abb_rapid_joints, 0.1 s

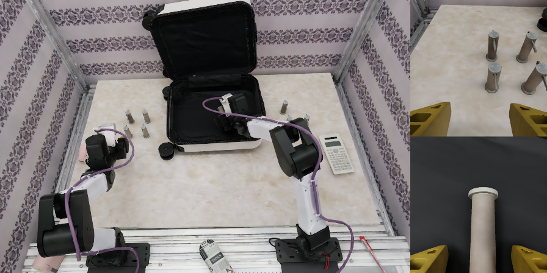R joints 23 125 81 1 -2 -2, 513 -72 37, 65 31 -69, 44 -90 0, 51. L joints 10 78 27 22 2 1, 377 342 112, 87 7 -48, 7 -100 -2, 46. Camera -174 -15 977, 54 3 -84, -2 -100 -4
T_ROB_R: MoveAbsJ [22.9,125.5,80.9,1.3,-1.8,-1.7], vmax, fine, tool0;
T_ROB_R: g_MoveTo 50.6;
T_ROB_L: MoveAbsJ [9.6,78.0,27.4,22.2,2.5,1.3], vmax, fine, tool0;
T_ROB_L: g_MoveTo 46.3;

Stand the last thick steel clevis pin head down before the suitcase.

T_ROB_R: MoveAbsJ [22.9,125.8,79.9,4.5,-1.3,-0.8], vmax, fine, tool0;
T_ROB_R: g_MoveTo 50.7;
T_ROB_L: MoveAbsJ [13.5,63.8,24.2,12.4,8.7,3.2], vmax, fine, tool0;
T_ROB_L: g_MoveTo 46.9;
